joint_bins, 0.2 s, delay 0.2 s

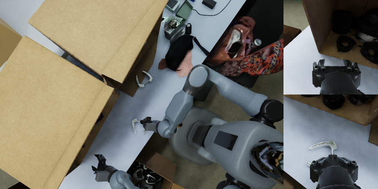R joints -155 -84 95 91 132 -6 61, 501 120 11, 51 14 -85, 37 -93 7, 2. L joints -27 -22 69 -87 -118 27 -39, 653 462 145, 64 17 -75, 25 -97 -1, 69. Camera 509 59 1258, 6 -9 -99, -89 -45 -1

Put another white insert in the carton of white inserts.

136 131 134 135 135 124 134 0 128 128 128 128 128 128 128 174
